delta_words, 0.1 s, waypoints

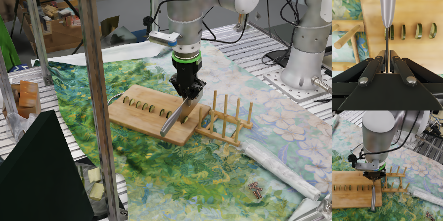R 76 755 1107, 7 99 10, -86 1 51, 5. Camera 845, 0 58 81, 100 0 0

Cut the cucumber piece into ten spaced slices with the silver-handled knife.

R right 7 up 1 near 2 tipaway 0 close 5
